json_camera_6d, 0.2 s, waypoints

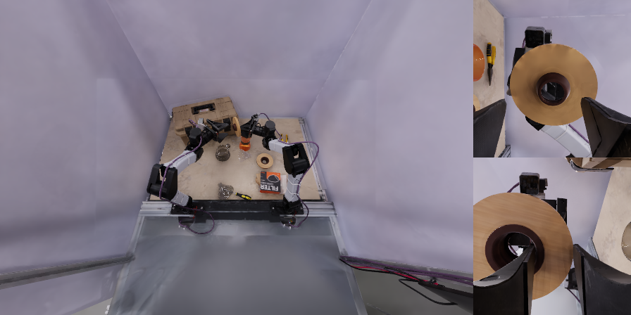R 11 -172 914, -94 -32 9, -4 38 92, 39. L -64 -167 872, 68 -62 39, 7 -48 -88, 78. Camera 961, 1 -48 -88
{"right": {"position": [0.011, -0.172, 0.914], "rotation": [0.327, -0.868, 0.374, -0.036, 0.384, 0.922], "gripper": 0.039}, "left": {"position": [-0.064, -0.167, 0.872], "rotation": [-0.733, -0.619, 0.282, 0.068, -0.479, -0.875], "gripper": 0.078}}

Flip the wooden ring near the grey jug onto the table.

{"right": {"position": [0.014, -0.185, 0.903], "rotation": [0.332, -0.880, 0.339, -0.064, 0.338, 0.939], "gripper": 0.000}, "left": {"position": [-0.060, -0.176, 0.855], "rotation": [-0.721, -0.635, 0.277, 0.042, -0.440, -0.897], "gripper": 0.078}}
